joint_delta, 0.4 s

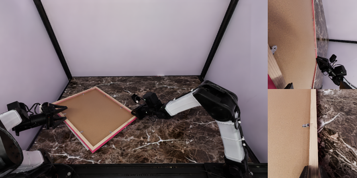R joints 53 122 65 20 -9 11, 333 23 26, 40 70 -59, 73 -63 -25, 14. L joints 37 65 31 -38 67 -18, 244 386 134, 64 -66 -39, 26 -29 92, 64. Camera -177 16 671, 75 1 -66, 0 -100 -1

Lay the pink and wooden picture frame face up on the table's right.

R451507486542419616486 L507498500483525494501
